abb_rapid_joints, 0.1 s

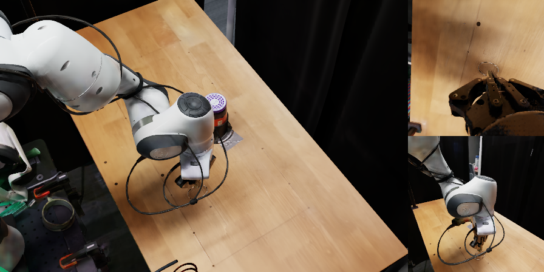R joints 1 22 -7 -131 6 153 59, 526 -56 54, -1 0 -100, 94 34 -1, 0. Camera 295 -613 1157, 24 51 -83, 90 -43 -1
MoveAbsJ [1.4,21.7,-7.0,-131.0,6.0,152.6,59.1], vmax, fine, tool0;
g_MoveTo 0.0;

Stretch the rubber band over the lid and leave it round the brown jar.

MoveAbsJ [1.0,25.0,-6.4,-130.4,6.9,155.6,58.6], vmax, fine, tool0;
